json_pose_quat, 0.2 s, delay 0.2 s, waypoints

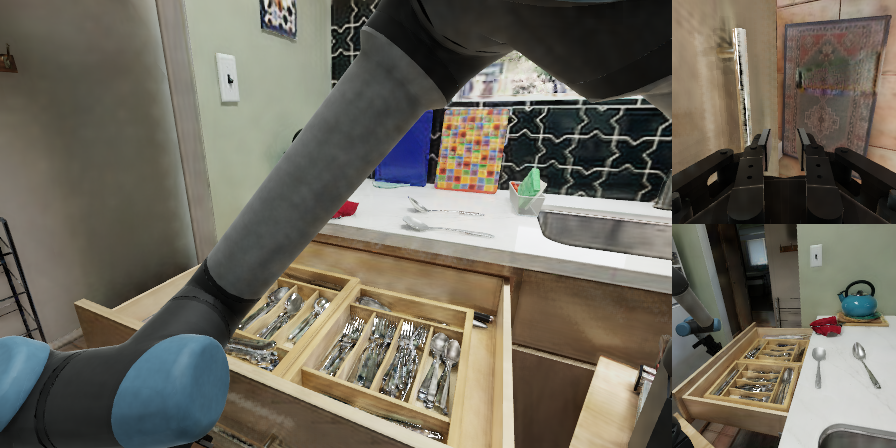R 494 441 -140, 16 -47 -87, -28 82 -50, 24. Camera 131 525 301, 67 -67 -33, -71 -71 -1
{"arm": {"position": [0.494, 0.441, -0.140], "rotation": [0.043, -0.161, 0.953, -0.254], "gripper": 0.024}}

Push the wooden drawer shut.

{"arm": {"position": [0.495, 0.439, -0.141], "rotation": [0.041, -0.158, 0.953, -0.255], "gripper": 0.021}}
